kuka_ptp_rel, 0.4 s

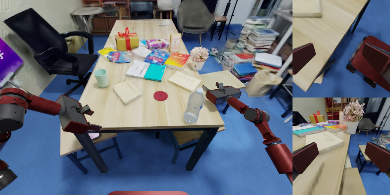R joints 130 -61 -111 -68 62 24 -26, 764 -388 55, 94 28 -19, 28 -96 0, 92. L joints -118 -68 134 -140 -39 100 -15, 466 240 111, 32 -48 -82, -83 -56 0, 91. Torso joints 430. Base. Head 0 45. Camera 97 0 613, 71 1 -70, 1 -100 -1

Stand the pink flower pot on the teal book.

SET_base({forward 19.7, left -1.0, turn_left 0.00})
